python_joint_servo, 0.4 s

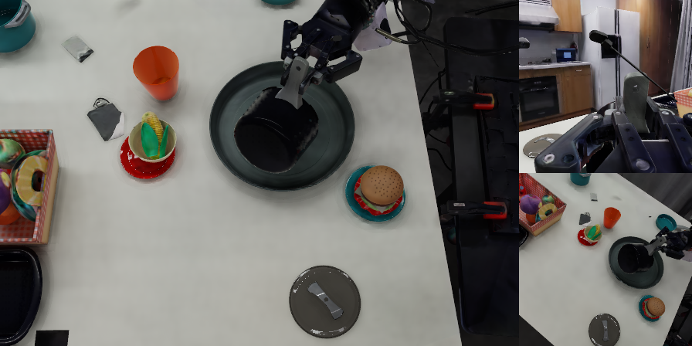R joints -26 36 -11 -130 86 76 16, 491 -21 181, 46 88 12, 89 -46 -2, 26. Camera 516 377 831, 3 -36 -93, -100 -7 0
arm.servo_j([-0.454, 0.633, -0.185, -2.263, 1.504, 1.324, 0.271])
arm.gripper.move(0.026)

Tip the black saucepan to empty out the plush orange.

arm.servo_j([-0.503, 0.754, -0.169, -2.167, 1.504, 1.229, 0.224])
arm.gripper.move(0.000)
